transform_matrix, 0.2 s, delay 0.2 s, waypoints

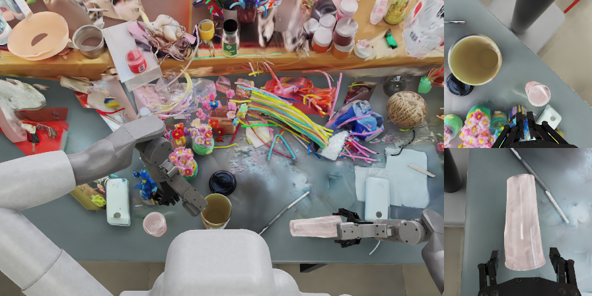R 248 -333 86, 19 55 -81, 96 5 26, 72. L 280 131 275, -24 -11 -97, -73 68 10, 6. Camera 21 5 1315, 36 0 -93, 1 -100 0
right matrix: -0.186 0.964 0.188 0.248 0.834 0.054 0.549 -0.333 0.519 0.259 -0.815 0.086; gripper: 0.072
left matrix: -0.642 -0.729 -0.235 0.280 -0.728 0.677 -0.109 0.131 0.239 0.101 -0.966 0.275; gripper: 0.006

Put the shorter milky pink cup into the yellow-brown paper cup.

right matrix: -0.189 0.964 0.185 0.248 0.833 0.058 0.550 -0.334 0.520 0.258 -0.815 0.086
left matrix: -0.655 -0.718 -0.237 0.278 -0.718 0.689 -0.102 0.136 0.237 0.103 -0.966 0.269; gripper: 0.005
